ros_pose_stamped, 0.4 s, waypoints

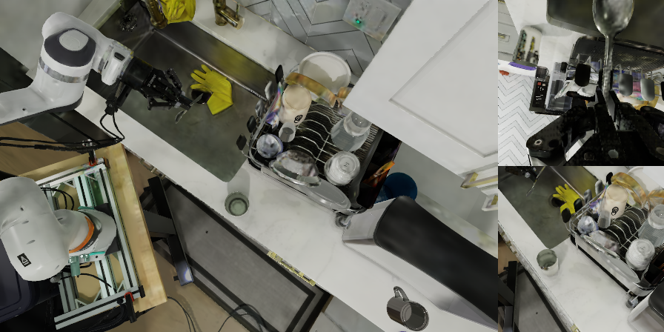R 437 185 411, 64 -63 -44, 63 76 -18, 12. Camera 473 -203 1171, 8 22 -97, 94 -34 0
pose: {position: {x: 0.4370, y: 0.1847, z: 0.4105}, orientation: {x: 0.242, y: 0.814, z: -0.247, w: 0.467}}
gripper: {position: 0.0115}

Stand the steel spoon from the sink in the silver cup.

pose: {position: {x: 0.4658, y: 0.0378, z: 0.4692}, orientation: {x: 0.302, y: 0.771, z: -0.243, w: 0.505}}
gripper: {position: 0.0000}
